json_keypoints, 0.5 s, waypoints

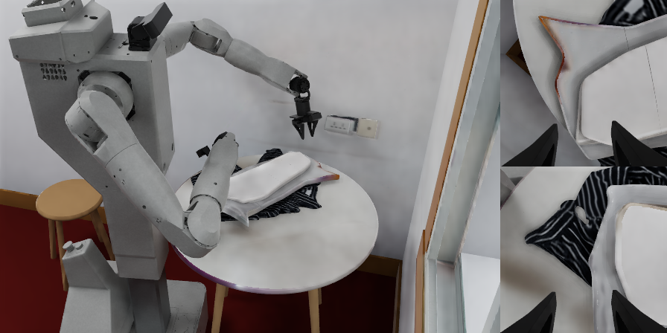R 268 107 165, -26 23 -94, 64 77 1, 45. L 595 479 163, 20 -29 -94, -84 -54 -1, 44. Camera 554 -1477 1336, -8 82 -56, 100 10 0
{"right": {"points": [299.7, 79.5, 277.5, 247.8, 82.5, 164.6, 289.1, 132.3, 165.4]}, "left": {"points": [571.3, 513.7, 275.7, 568.2, 462.0, 162.8, 622.2, 496.5, 163.7]}}

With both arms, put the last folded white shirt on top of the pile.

{"right": {"points": [305.5, -17.1, 291.7, 253.3, -15.0, 178.9, 295.3, 34.8, 179.1]}, "left": {"points": [570.6, 512.9, 292.4, 565.6, 460.9, 179.6, 620.3, 495.5, 179.8]}}
